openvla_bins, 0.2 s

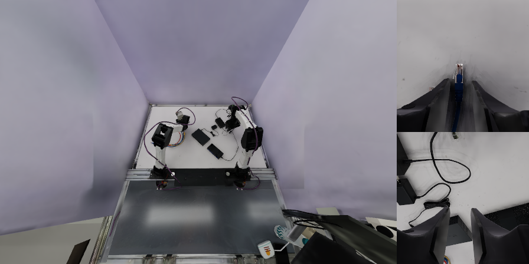R 261 -26 983, 12 48 87, 33 81 -49, 24. L -176 -79 1140, -35 -33 88, 90 -39 22, 28. Camera 954, -1 -52 -86

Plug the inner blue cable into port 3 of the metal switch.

128 128 128 128 128 128 69 128 127 128 128 128 128 79
